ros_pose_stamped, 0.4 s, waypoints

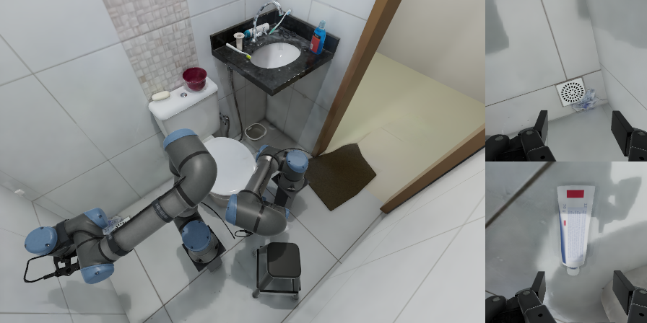R 76 -69 86, 39 -31 -87, 62 78 -1, 68. L 223 680 618, 22 6 -97, 27 96 12, 64. Camera -337 315 1570, 44 -34 -83, -62 -78 -1
right_pose: {position: {x: 0.0762, y: -0.0689, z: 0.0864}, orientation: {x: 0.317, y: 0.913, z: -0.088, w: 0.243}}
right_gripper: {position: 0.0675}
left_pose: {position: {x: 0.2230, y: 0.6797, z: 0.6179}, orientation: {x: 0.141, y: 0.984, z: 0.046, w: 0.104}}
left_gripper: {position: 0.0637}

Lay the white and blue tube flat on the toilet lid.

right_pose: {position: {x: 0.1023, y: -0.0906, z: 0.0289}, orientation: {x: 0.322, y: 0.911, z: -0.089, w: 0.242}}
right_gripper: {position: 0.0682}
left_pose: {position: {x: 0.2231, y: 0.6796, z: 0.6176}, orientation: {x: 0.140, y: 0.984, z: 0.046, w: 0.104}}
left_gripper: {position: 0.0631}
